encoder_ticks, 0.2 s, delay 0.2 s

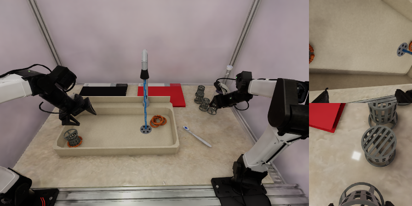R joints -15 91 61 -33 -28 -23, 374 -416 107, 51 35 -79, 31 -93 -21, 45. L joints -27 82 69 -58 16 -50, 257 217 160, 15 -39 -91, 31 -85 42, 77. Camera -199 -35 638, 75 -7 -66, -7 -100 2
1879,3083,2740,1675,1728,1787,45,1745,2983,2837,1383,2234,1481,77

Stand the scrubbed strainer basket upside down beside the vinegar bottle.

1852,3126,2732,1747,1825,1731,0,1783,3013,2861,1253,2126,1545,78
